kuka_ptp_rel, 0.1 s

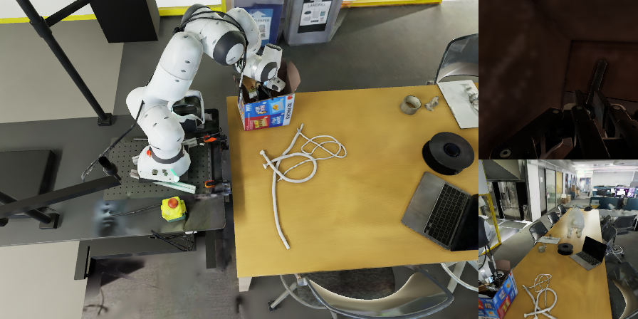R joints 36 38 4 -118 -16 134 39, 383 286 69, -18 -34 -92, -25 92 -29, 17. Camera 259 -599 1319, 2 45 -89, 100 -4 -1

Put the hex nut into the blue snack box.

PTP_REL {A1 -0.04, A2 0.39, A3 0.03, A4 0.19, A5 0.05, A6 0.04, A7 -0.07}
GRIP(0.0)
